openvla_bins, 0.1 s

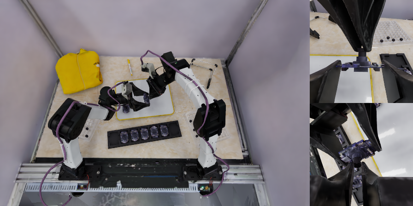R -22 -37 861, -74 38 56, 30 -56 77, 13. L -43 -22 881, 99 -13 0, 11 86 -50, 64. Camera 931, 2 -46 -89

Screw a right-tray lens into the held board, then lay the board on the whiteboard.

128 128 129 99 142 148 0 128 128 128 128 128 128 69
